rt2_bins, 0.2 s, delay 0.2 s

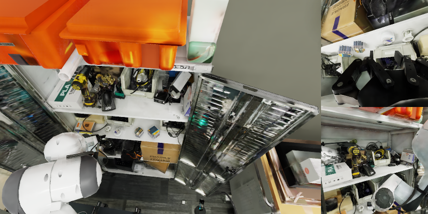R 583 200 138, 64 -28 -72, 39 92 -1, 54. Camera 153 -236 1122, 61 10 -79, 17 -99 0

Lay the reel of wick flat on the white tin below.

0 126 127 129 128 128 128 99
